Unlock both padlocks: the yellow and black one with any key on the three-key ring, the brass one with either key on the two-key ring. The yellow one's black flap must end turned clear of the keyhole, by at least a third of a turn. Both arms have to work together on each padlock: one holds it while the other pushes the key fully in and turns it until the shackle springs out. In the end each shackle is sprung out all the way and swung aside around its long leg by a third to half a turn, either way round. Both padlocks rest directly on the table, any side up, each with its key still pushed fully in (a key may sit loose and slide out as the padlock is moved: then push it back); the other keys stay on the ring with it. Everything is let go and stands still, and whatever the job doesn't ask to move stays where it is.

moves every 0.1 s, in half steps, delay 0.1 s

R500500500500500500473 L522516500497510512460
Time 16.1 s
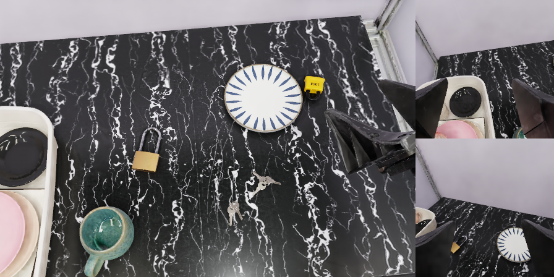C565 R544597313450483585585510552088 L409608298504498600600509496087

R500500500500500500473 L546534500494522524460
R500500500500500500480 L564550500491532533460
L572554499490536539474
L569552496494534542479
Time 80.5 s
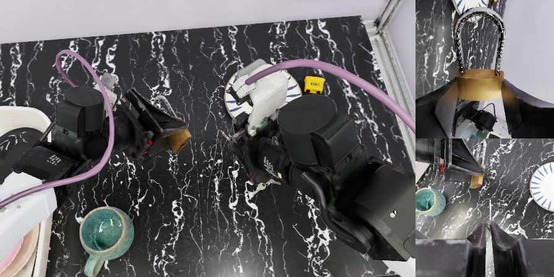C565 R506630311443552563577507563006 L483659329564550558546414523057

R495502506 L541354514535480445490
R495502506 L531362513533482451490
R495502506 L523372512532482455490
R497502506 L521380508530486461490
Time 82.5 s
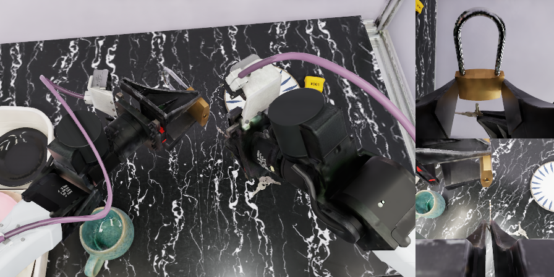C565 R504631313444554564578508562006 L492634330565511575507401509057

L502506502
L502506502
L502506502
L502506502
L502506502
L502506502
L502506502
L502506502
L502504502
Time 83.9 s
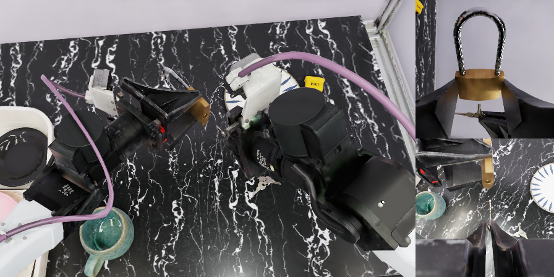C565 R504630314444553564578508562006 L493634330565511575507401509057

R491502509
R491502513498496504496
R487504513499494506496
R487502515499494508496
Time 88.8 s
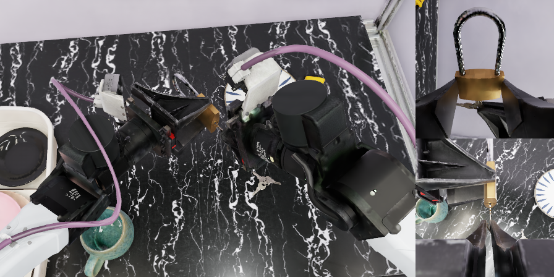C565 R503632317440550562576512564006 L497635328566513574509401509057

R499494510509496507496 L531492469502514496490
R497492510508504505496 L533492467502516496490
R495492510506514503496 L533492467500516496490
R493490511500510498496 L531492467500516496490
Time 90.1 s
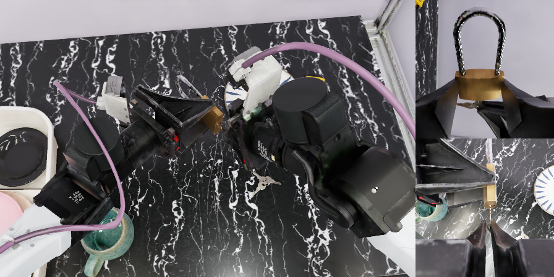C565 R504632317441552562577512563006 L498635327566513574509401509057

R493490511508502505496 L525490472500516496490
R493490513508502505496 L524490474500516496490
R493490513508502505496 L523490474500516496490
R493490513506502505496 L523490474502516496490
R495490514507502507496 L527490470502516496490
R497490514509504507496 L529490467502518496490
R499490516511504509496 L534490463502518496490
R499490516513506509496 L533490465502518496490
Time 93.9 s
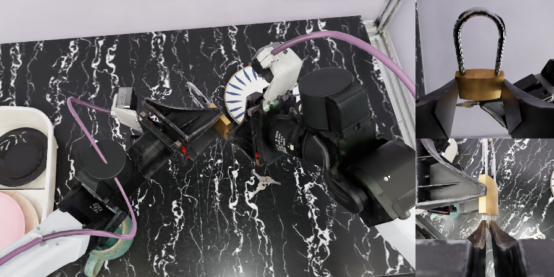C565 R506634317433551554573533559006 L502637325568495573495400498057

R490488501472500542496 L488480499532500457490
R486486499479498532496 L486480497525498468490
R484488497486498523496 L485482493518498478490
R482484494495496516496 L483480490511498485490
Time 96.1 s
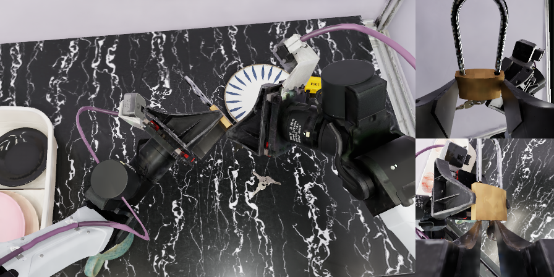C565 R507632318425544550566554552018 L504635325567473569478404484057

R525484488 L491500507
R538472479 L491500507
R549466470 L491500507
R542476462482502500500 L486504501493504511490
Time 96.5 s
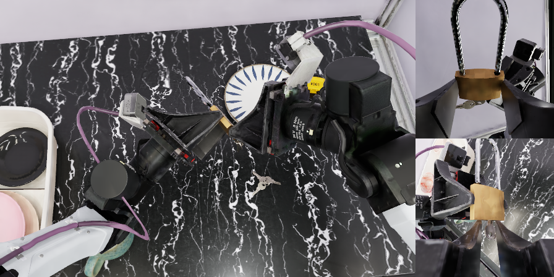C565 R509631319426545551567553552018 L504635324567473569477404485057

R527490452468504503500 L481508490484512521490
R511506449451504504500 L480512476477522530490
R507522448441504507500 L475512470473526534490
R498530458433504508500 L481524466471530535490
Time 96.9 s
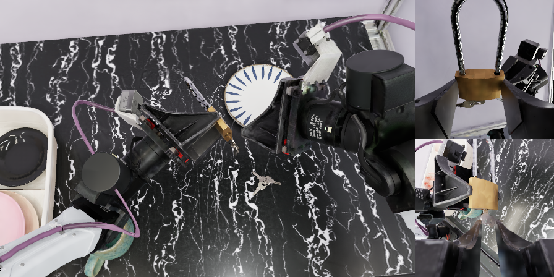C565 R512628316427548549568557546018 L502634322573481566483402491057

R491532463431504510500 L487540465466532541490
R481524472431502512500 L491548467466532543490
R474516477430502514500 L487548465466534543490
R471510485432500518500 L484542458466534543490
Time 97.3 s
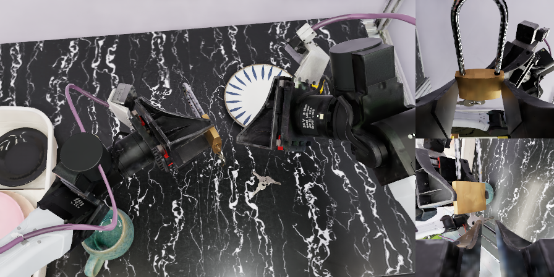C565 R509632316426559534567570524018 L499636318584504554500400507057

R471510487432498520500 L482540456466534543490
R467506489436496522483 L480540452468534541490
R467500491440496521483 L480540452470532537490
R469494487448496519489 L480540454473528532490
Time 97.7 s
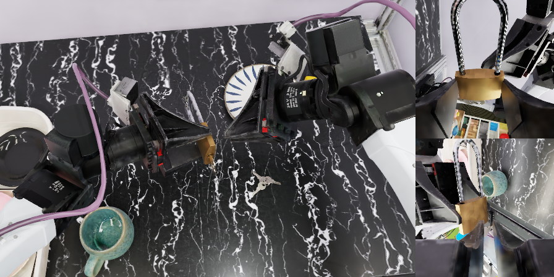C565 R505635318423560520563578508006 L497638314588522543516403517057

R473488487456496518500 L482538458475524528490
R478486482462496517500 L485536464478522524490
R482484482468496515500 L489534469480518520490
R484484482471494513500 L490534475482516516490
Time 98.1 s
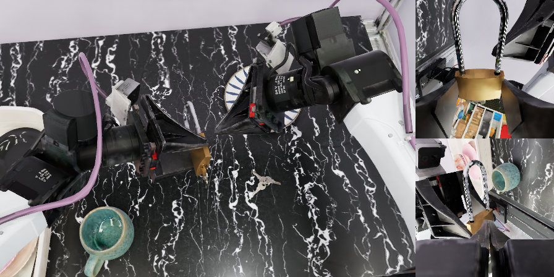C565 R500636321419558511557582496000 L495639310588534533527407522057

R483486484473494514500 L490538477480516516490
R483486484473494512500 L490538479480516516490
R483490484473494512500 L490532481481514514490
R490486481475496510500 L492528481485512511490
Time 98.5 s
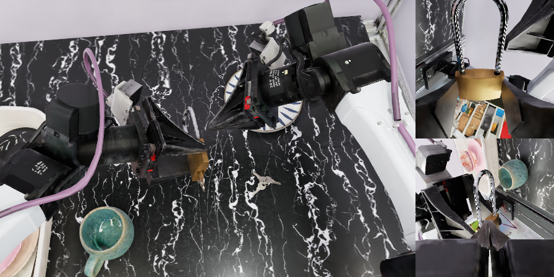C565 R498636323417555506554584491000 L494640309587540528534409525057

R494486477479496508500 L494526481485512509490
R498486474483498506500 L495524486487510507490
R500484474485498507500 L497520488489510505490
R500486476486498505500 L497520490490508503490
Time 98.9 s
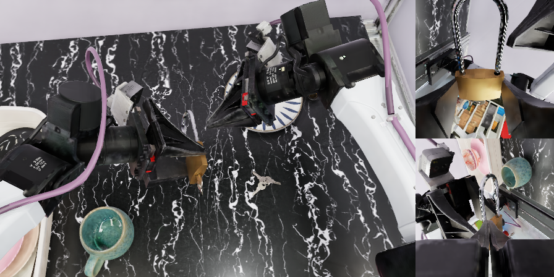C565 R497636324416554504553584488000 L493641308587543526537411526057

R500486474486496505500 L497520490490508503490
R500488476487496505500 L497518490490506503490
R502490482492498503500 L499512492492504501490
R501490488 L499504494
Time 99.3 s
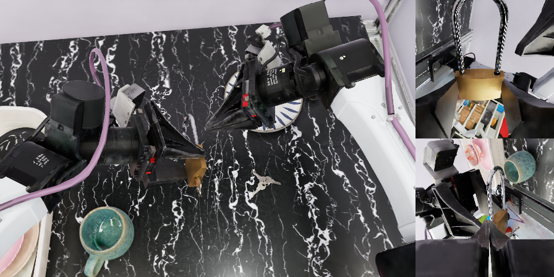C565 R497636322415552501551584484000 L493644307586545522539412528057

R501494494 L500496496
R502494496
R502494498
R502494498
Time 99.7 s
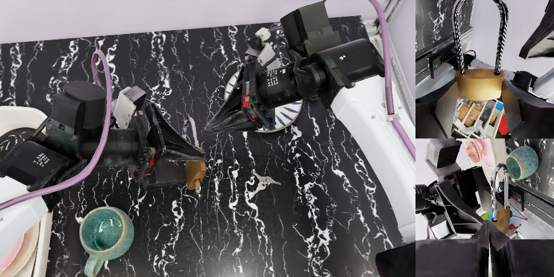C565 R497635321414552499551584482000 L493644306587545520539413529057

R500494498
R502496498
R502498500
hold
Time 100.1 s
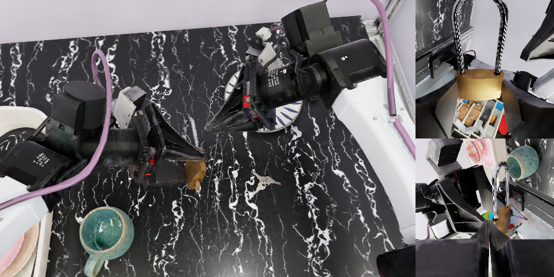C565 R497634320414551500551584483000 L493644306587545520539413529057

R500504502
R500504502
R500504502
R500504504
R500504504
R500504502
R500504504
R500504502
R500504504
R479512506
R459518508
R447524509
R443532511
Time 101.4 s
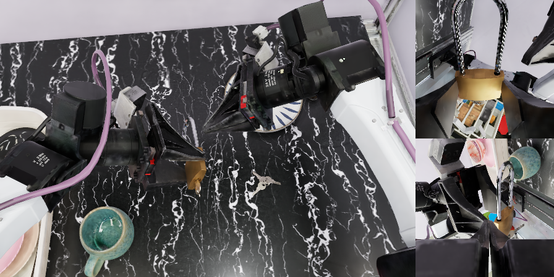C565 R494634320414551499550585486000 L493644306587545520539413529057

R456536516494504497500
R470540521494506495500
R492546521494508501500 L500500502502500496490
R510552517491510507500 L500500502503498490490
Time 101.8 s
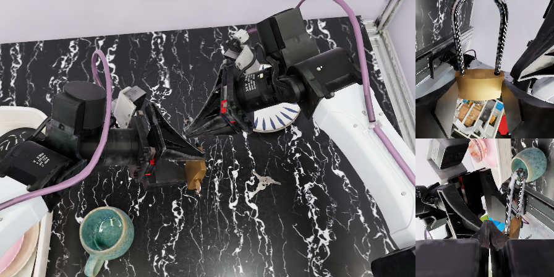C565 R488636319414550499550586487000 L493644306587545520539413529057

R523550514490510517500 L500500500503496484490
R529526509495510530500 L498504496504496480490
R531502511502510540500 L499504490502498478490
R526496506506510547500 L501496490504498474490
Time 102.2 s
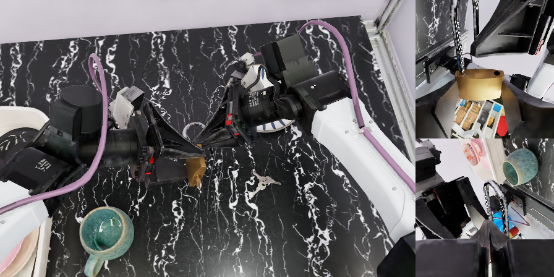C565 R492648319412547499546585476000 L493644307589540524533410529057

R516498505506508549500 L501492492505498472490
R508502505504508549500 L501492492507498472490
R501500506504506549500 L501490492507498472490
R497498506506508549500 L501488494507496472490
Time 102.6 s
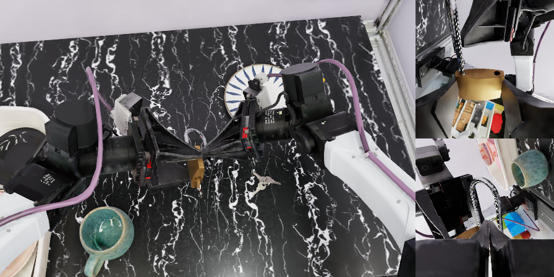C565 R495656318404529504526592470000 L493645307592528526521406528057

R492492503507508551500 L499488494507496470490
R486494503507510551500 L499488494509496471490
R486494505506506541500 L497488494508496479490
R488496501505504529500 L498488496507498485490
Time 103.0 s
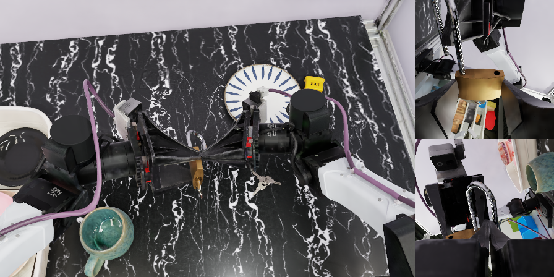C565 R494657318401512508509595470000 L494645307594518528510404528057

R508486499506502519500 L498490498505498492490
R526478500507502513500 L498498498504498496490
R526484500505502509500 L496508496
R532490501 L496510498
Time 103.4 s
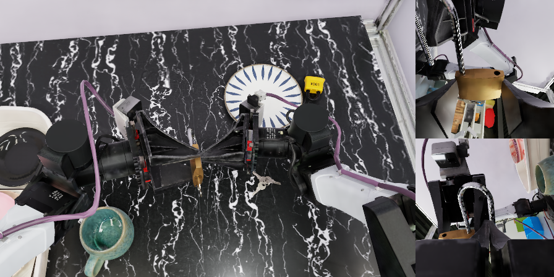C565 R494657317400503508501596471000 L494642307595512529505403524057

R532490501 L496510498
R532490499 L498508498
R530490499
R526488496
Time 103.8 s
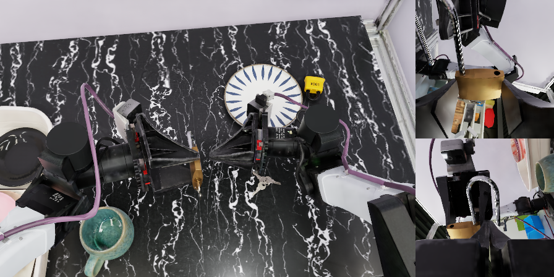C565 R498657318400502509499596471000 L493643306595513529506403525057

R524488496
R524490498
R524490498 L500502504
R518492500
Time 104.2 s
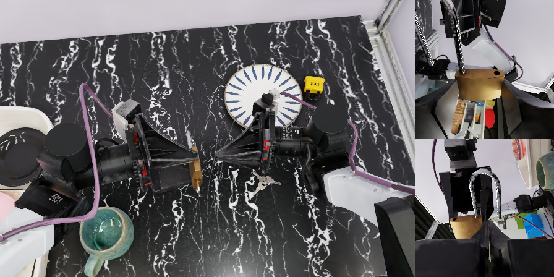C565 R501656317400501508499596472000 L493643306595512529505403524057

R512496499
R508496499
R508498501
R508498501
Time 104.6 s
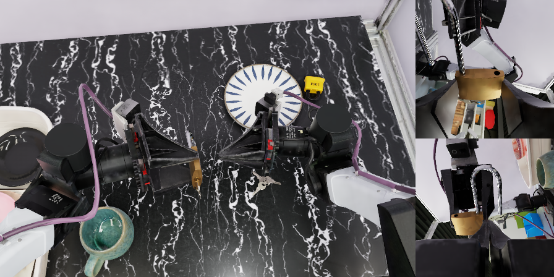C565 R502655317400501508499596472000 L493643306595513530505403524057

R506498503
R506496503
R504496502
R502496502
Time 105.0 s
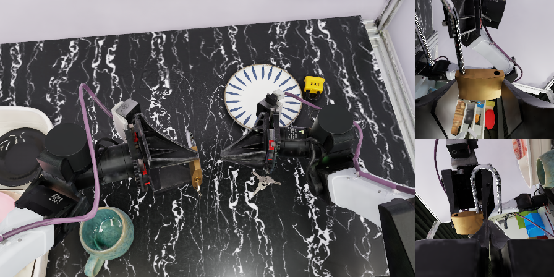C565 R503655317400501509499596471000 L493643306595513530505403524057

hold
hold
hold
hold
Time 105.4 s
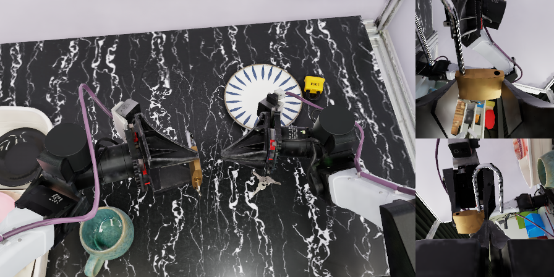C565 R503655317400501509498596472000 L493643306595513530505403524057

R507512507507512491500 L489514507501506512490
R515524511514522481500 L477528514502510524490
R523536516521528470500 L466540519505516537490
R524546520522530462500 L462542523506520543490
R522560520518526454500 L464554515506526547490
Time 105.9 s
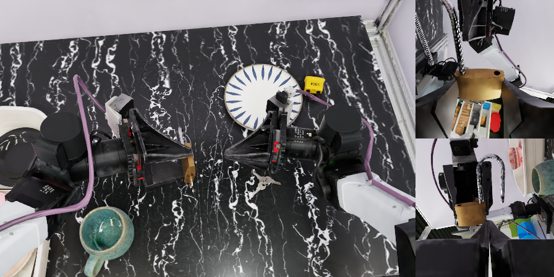C565 R506654318402507520504598483000 L489645311593523530517404521057

R522568520515522449500 L463568507500528548490
R522564520515516445500 L462576498496530548490
R524556518517510443500 L458574494496530548490
R525554516516504441500 L456568494496530548490
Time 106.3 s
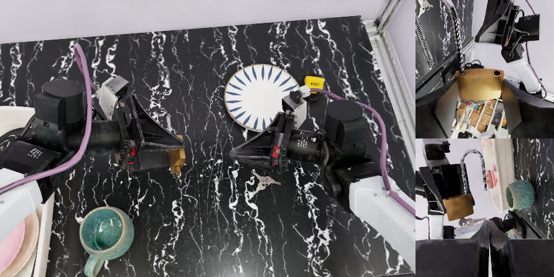C565 R508661321408524530521597489000 L484651315588540525537408516057

R525552510514500439500 L456564494498528548490
R526552506512496439500 L454564496498528548490
R522550500512490439500 L450564493496526548490
R522548496510486439500 L448564493493526550490
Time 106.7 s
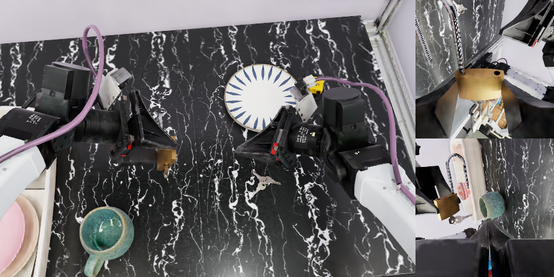C565 R512665324418544536545589496000 L478658319580557518557418508057

R519548494508482440500 L448562493493526550490
R519552494504478440500 L448560493494524548490
R521558494500476440500 L446560493492524547490
R521556492498472440500 L447560491492524547490
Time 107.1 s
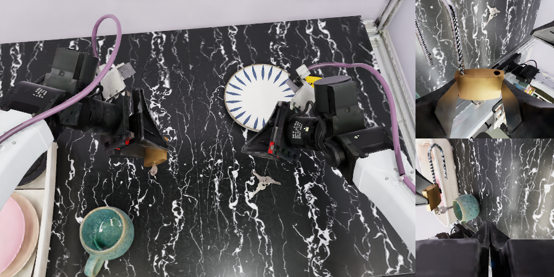C565 R515668326429561536567574506000 L472665323566573514574433499057

R523552492497470442500 L446558493491524549490
R523548490497468443500 L444556493491524549490
R523546488495466445500 L445554491491524549490
R523546486493464445500 L445554491491524549490
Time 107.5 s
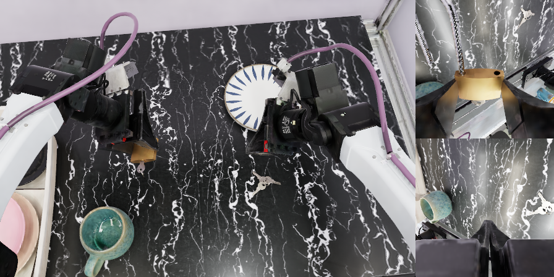C565 R517673327443576530582555516000 L465672327550586513587451492057

R523542486493462445500 L445554489491524551490
R523542486491460447500 L447554489491524551490
R525540486491458449500 L449554489491524551490
R525538486489458449500 L449554489489524553490
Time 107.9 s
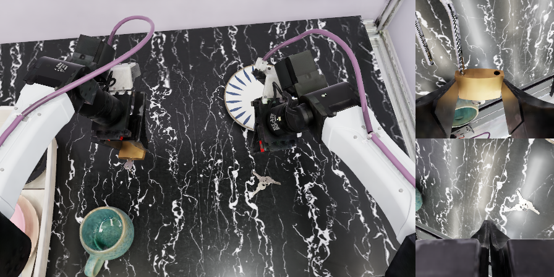C565 R519676328457587523589536530000 L458679331531594513594471484057

R528536484487456451500 L447556491489524553490
R526534482484456452500 L451570489489522549490
R526532482482454454500 L457584486490520545490
R522526480483464462500 L466570481489516535490
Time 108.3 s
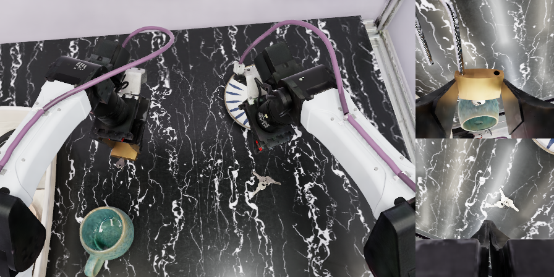C565 R521680330472595515587518545000 L453687334513598513597491476057

R518520478484476474500 L496564478488512525490
R514514475488484483500 L520556476486510519490
R510508479489490489500 L545552472485508513490
R504508482491492491500 L559552469485506511490
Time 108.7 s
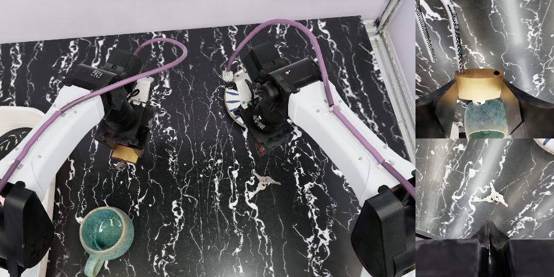C565 R523682329481598510584511553000 L454695334505599513596499471057

R501506484491494493500 L563546468489502509490
R499508486490494495500 L563538472495500506490
R499508490492496497500 L555530473504500504490
R501506492 L543532472506498505490
